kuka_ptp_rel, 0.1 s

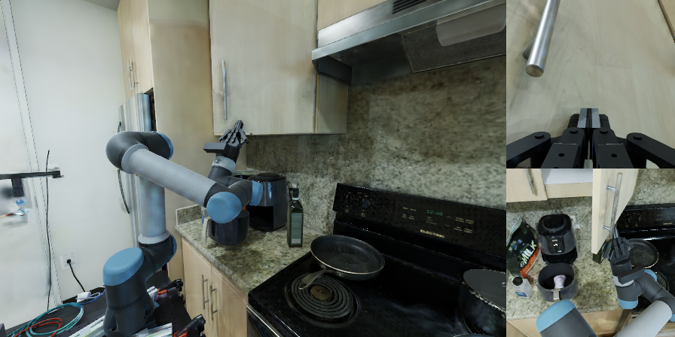R joints -234 -88 108 -281 -56 73, 407 -97 614, 54 22 82, 38 -93 1, 1. Camera -30 -754 568, 60 78 -15, 79 -61 -1

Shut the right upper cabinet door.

PTP_REL {A1 4.76, A2 1.41, A3 -0.79, A4 2.28, A5 -2.37, A6 -6.29}
GRIP(0.4)
